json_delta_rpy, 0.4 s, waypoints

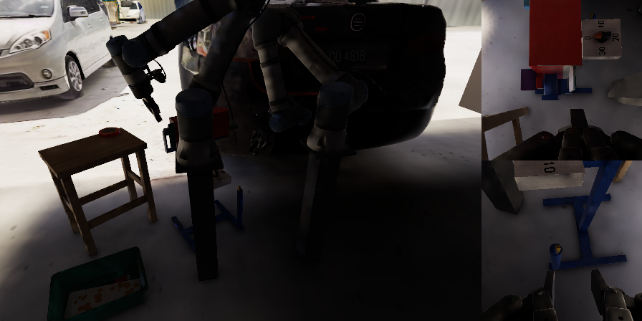R 300 -35 455, -11 51 -85, 96 29 5, 36. L 216 388 691, 15 -31 -94, -92 -39 -2, 0. Camera -888 276 1096, 85 -18 -49, -20 -98 0

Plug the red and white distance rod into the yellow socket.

{"right": {"position": {"x": -27.1, "y": 59.0, "z": -154.7}, "rotation": {"roll": 12.1, "pitch": 6.5, "yaw": 7.0}, "grip": 0.41}, "left": {"position": {"x": -0.1, "y": 0.0, "z": -0.1}, "rotation": {"roll": -0.1, "pitch": 0.0, "yaw": 0.0}}}
